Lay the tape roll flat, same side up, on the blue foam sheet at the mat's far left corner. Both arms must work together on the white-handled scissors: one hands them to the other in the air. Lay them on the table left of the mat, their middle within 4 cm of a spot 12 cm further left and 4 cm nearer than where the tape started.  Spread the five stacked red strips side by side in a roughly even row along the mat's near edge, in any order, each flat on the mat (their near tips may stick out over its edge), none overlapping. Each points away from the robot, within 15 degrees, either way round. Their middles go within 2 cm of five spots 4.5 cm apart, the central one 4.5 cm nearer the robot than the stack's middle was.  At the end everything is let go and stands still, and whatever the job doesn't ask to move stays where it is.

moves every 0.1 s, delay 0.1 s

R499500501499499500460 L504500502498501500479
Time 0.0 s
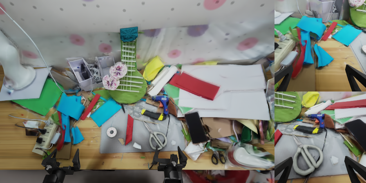C564 R538690269504538593600499496099e545687149 L420690267501538593600501499099e408686148

R499501502498497500460 L505502503496501501479
R498502503497494499462 L515500509493504502489
R499501505495492498482 L523498515490506503500
R497501508494490498500 L529495521489507503500
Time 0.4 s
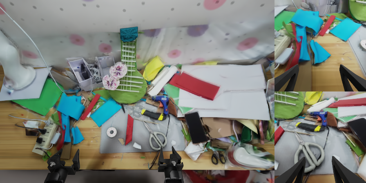C564 R537692269497543590600499504046e549686150 L425692269504549587600503493077e408686153

R495499511495489497500 L532499521486507503500
R497500508497493498500 L522499515492504501500
R497502507497493499500 L525499514492505501500
R494504507494489499500 L529505514486507503500
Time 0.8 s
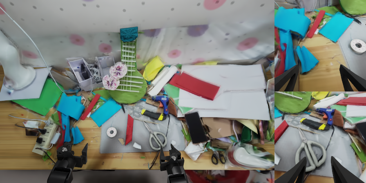C564 R535692270486549586599498517046e556684154 L434693273508564576599505485077e410686166

R499501508496493498500 L524499516492505501500
R500498510497494497500 L525496517493504501500
R494503507494490498500 L529505513486506502500
R497502507496493499500 L526502514491505501500
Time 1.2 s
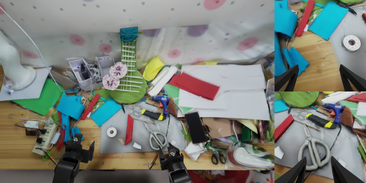C564 R534694272476556579595497531046e562682159 L445693280511577563597506475077e414684179

R501500509497494498500 L526496517492505501500
R495503507494490499500 L529503514486507502500
R499502508496494498500 L526501514491505500500
R501500509497494497500 L527498516491505501500e507486534
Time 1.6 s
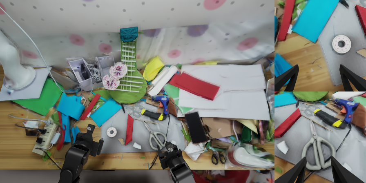C564 R533694274470560574592498540046e566680164 L453692285513584553595505468077e417681190

R494503505495490498500 L528505511486506503500e506483537
R499502507496493498500 L521502514491505503500
R501502509497496499500 L518501513493504501500
R496505506496495499500 L520507507491504501500
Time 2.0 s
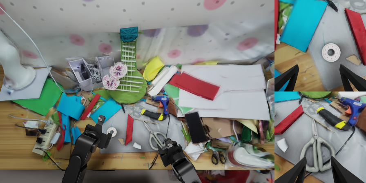C564 R532695275463565567587499549046e570677169 L460694288513591540592504461077e420675202

R497507506496495499500 L521507508491504501500
R499502507498496499500 L517501507495503500500e500486520
R500504506 L512504505496502500500e495488516
R498506505 L502508504497502503500
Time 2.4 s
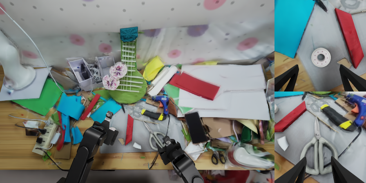C564 R531697276461568563585499553046e571676172 L469695289515594531590501456077e422672208

R497508505499498500500 L497510504497500502500
R496507505 L498507505
R498503506 L499504504498500501500e492492509
R497503505 L499504503e490492509
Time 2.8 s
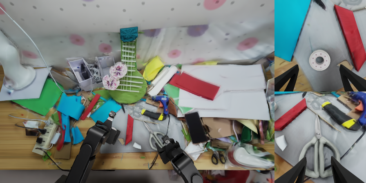C564 R531700277459568561584501555046e571676173 L470699290516595527590498456077e421670210

R496504505 L493505505
R497504505 L493506503
R497501504 L496504501
R497499504 L496502501
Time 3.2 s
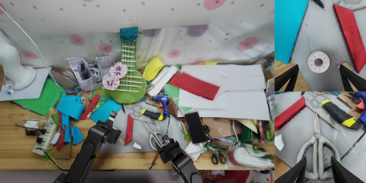C564 R531702277460568561584501555046e571675173 L469700291514595528589500455077e420669212

R497498504 L497501502
R497498504 L497502501
R497498504 L496501501
R497499503 L497500501e495498502
R497501501 L497500501
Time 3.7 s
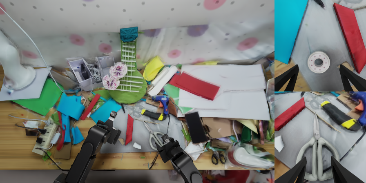C564 R530701278460568561584500555046e571675174 L469701290514595527590500456077e419669212

R498501500 L498499502
L500498502
hold
hold
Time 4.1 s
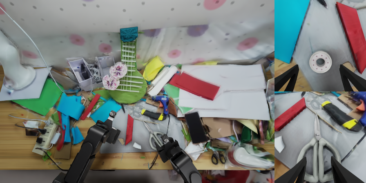C564 R530702278460568561584500555046e571676174 L468700291513595528590501456077e419668212

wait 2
R499502500 L501503499
R498504501 L501505499
R496508502499499500500 L501511497
R495511502 L501516496
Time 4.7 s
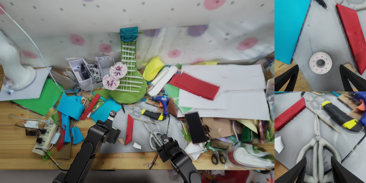C564 R529703279459568561583500555046e570676175 L468701292513595529590501456077e418668212

R496513503 L501520495e494500499
R496514502 L501521494e493500499
R497512502 L495518495
R498507501 L496512496
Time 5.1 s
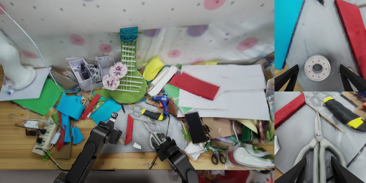C564 R528708280459568561583500556046e569676176 L469706291514595528590500456077e418668213

R500503501500499500463 L498508496499500500466
R500502500500499500463 L499506496499500500466
R501502500500500500477 L498505496499500500480
R502501499500501500487 L498505496499500500493
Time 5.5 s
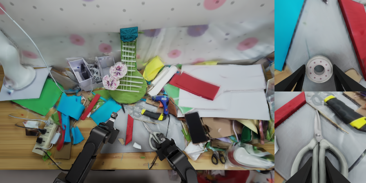C564 R527708280458568561583500556023e569676177 L469707291514595529590500456052e417668213

R502501499500501499487 L498505497499500500493
R501501499500500500487 L498505496499500500492
R500497499 L498501497
R501494499 L498497497
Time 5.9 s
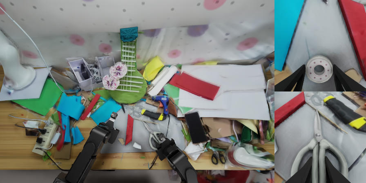C564 R528708280459568561583500556023e569676177 L469707291514595529590500456052e417668213

R500485499 L496491503
R498476500 L495485511e492488513
R490471501503501501490 L490484523e492480521
R486471502504503501490 L483482538503500503490
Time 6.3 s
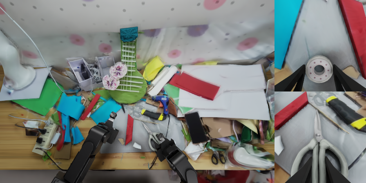C564 R527704279460570559583500556023e568676177 L467705293514595526589499455052e416665215

R485477501504502502490 L488488531
R478483498504501503490 L488495528
R478488497502504501490 L488498530
R472488496502503502490 L485495534
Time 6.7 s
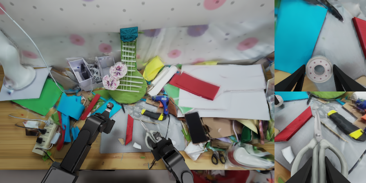C564 R521697281463568563586499551023e563678177 L461703305513595528589501455052e415656224

R464490493503502503490 L490494532
R463494490502503502490 L493498527
R468497489501502503490 L500500516
R468495490502502503490 L506500508
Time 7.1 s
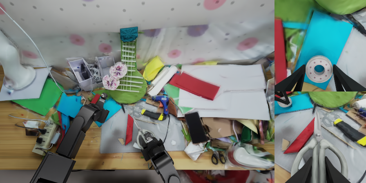C564 R507693279463564567588500548023e554682177 L454703316511595528590502457052e416647231

R473495492502504501490 L510499505
R469495491501502502490 L511497504
R477497491 L512494504
R486498493501501501490 L512493503
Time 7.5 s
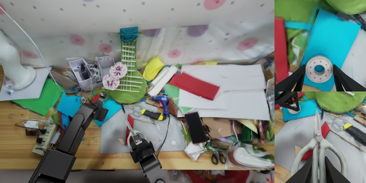C564 R497691278465563570589500545023e545684176 L453704317511596527590502457052e417645233

R490499494 L513493503
R484500492500501502490 L513493503
R484499493 L513493503
R488499494 L510494502
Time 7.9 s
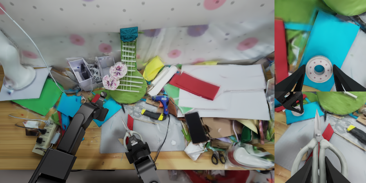C564 R494690278467562571591499542023e542685176 L455703317512595527590501456052e417644233

R492500495500501501490 L504496501
R492499495 L501498501
R490499494
R490500493500501501490
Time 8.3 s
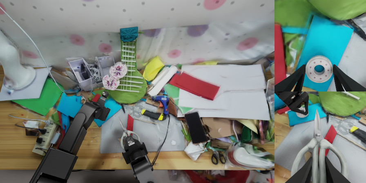C564 R492690278468562572591499541023e539685176 L456703317512595528590501456052e418644233

R493500494e502500498 L501498501
R495501494e505500498
R499501495
R503500497
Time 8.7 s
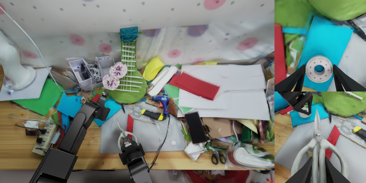C564 R489690277469562572591499541023e539685176 L456703318512595528590501456052e418644233

R502499498
R503501498
R502502497
R501502498
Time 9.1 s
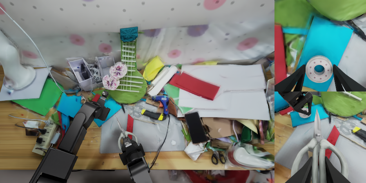C564 R490690277469562572591499541023e539685176 L456703318512595528590501456047e418644233

hold
L500500500500500500505
hold
hold
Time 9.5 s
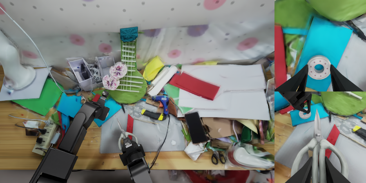C564 R490690276468562572591499541023e539686176 L456702318512595528590501456043e418644233

hold
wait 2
L500495500
L500491499
L501483498500497500500
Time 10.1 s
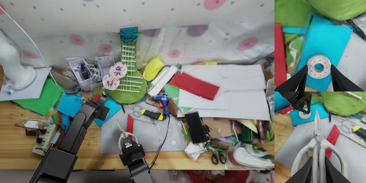C564 R490690276468562572591499541023e539686176 L457701317512596527590501456043e418644233

L500479495499494500500
L503481489497490499500
L504489482495487499500
L507497477494486499500
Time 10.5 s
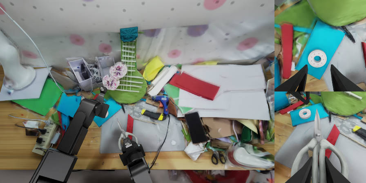C564 R490690276468562572591499541023e539686176 L457691315508597524596499471043e419646232

L512497476494485499500
L515494477494485499500
L513493478494485499500e506503499
L511495478493485499500e483474515
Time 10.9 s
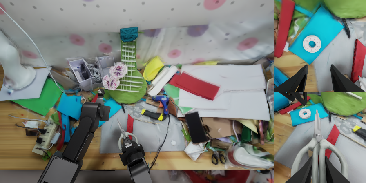C564 R490690276468562572591499541023e539686176 L462687306507599516600494497043e420647232

L505495479493486503500
L483486492498485512500
L494484488496484504500
L500490483495486504500
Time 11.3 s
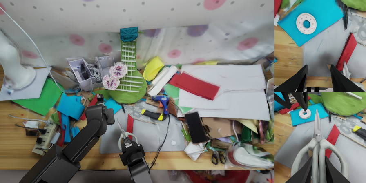C564 R490690276468562572591499541023e539686176 L467684297505600504597494523043e418635238

L499491484495486504500
L502493489496488503500
L507495493497490503500
L520502496497493502500
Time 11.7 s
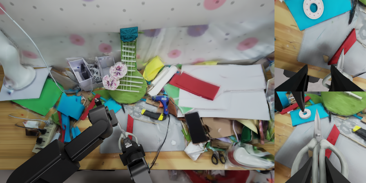C564 R490690276468562572591499541023e539686176 L469680291503600498591498542043e422626242

L529505500
L520506500
L509511501e514493502
L503515503e511494502
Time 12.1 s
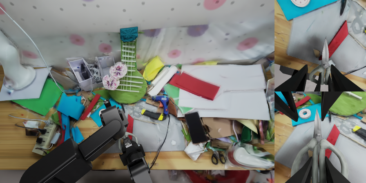C564 R490690276468562572591499541023e539686176 L481683290506600494591497542043e431624243

L499511506502498505500
L504512500
L502513498
L497514497e500501500
